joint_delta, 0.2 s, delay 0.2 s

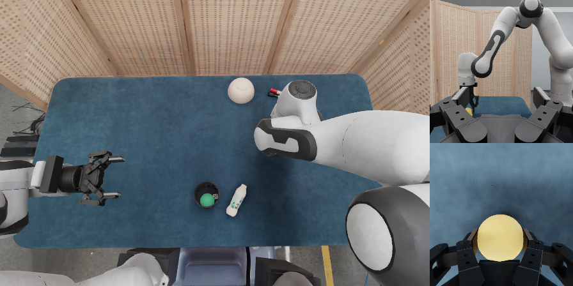R joints -3 24 11 -129 -9 152 53, 531 -161 44, -1 0 -100, -99 -14 1, 54. L joints 24 13 29 -145 -51 60 121, 278 288 277, 13 -98 17, -99 -13 0, 85. Camera 181 18 880, 34 5 -94, 11 -99 -1

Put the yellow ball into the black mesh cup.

R499357546439554426504461 L500500500500500500500501
